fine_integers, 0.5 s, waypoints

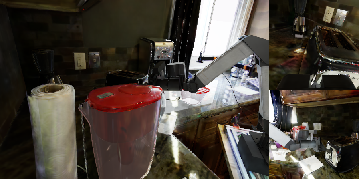R 533 -62 116, 96 -17 -21, -13 -97 19, 0. Camera 343 607 401, 31 -88 -37, -93 -35 4
53343,-6165,11649,22748,250,18109,0

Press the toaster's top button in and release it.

47724,-7873,10571,22873,-235,17307,0
